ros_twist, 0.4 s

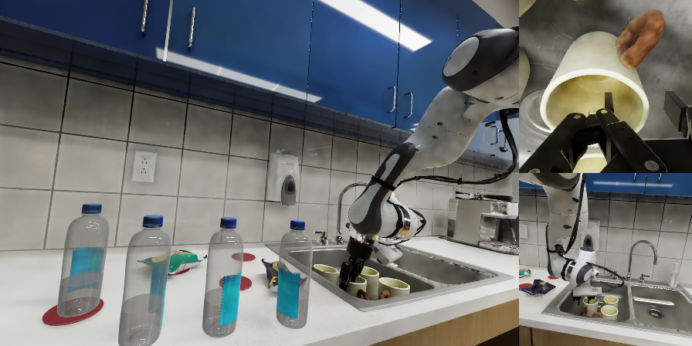R 569 -150 -36, 24 9 -97, -34 94 0, 52. Camera 32 441 271, 91 -40 6, -40 -91 8

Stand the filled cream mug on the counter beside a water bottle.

twist: {linear: {x: 0.000, y: 0.000, z: -0.005}, angular: {x: 0.00, y: 0.00, z: 0.00}}
gripper: {position: 0.000}
